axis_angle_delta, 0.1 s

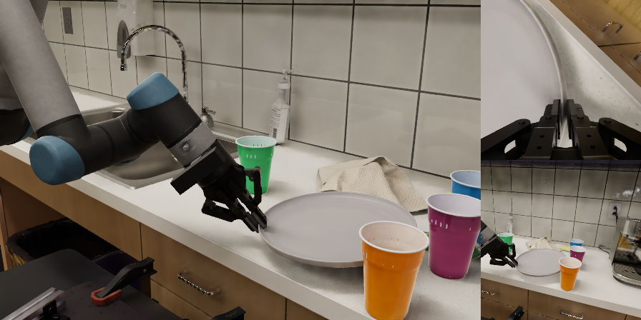R 337 -559 54, 40 -47 -79, -50 61 -62, 7. Camera -258 -1106 429, 68 67 -31, 70 -71 0

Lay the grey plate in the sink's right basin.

position: 0.1 1.0 7.5; rotation: -0.94 -0.34 0.01 0.5; gripper: 0.0
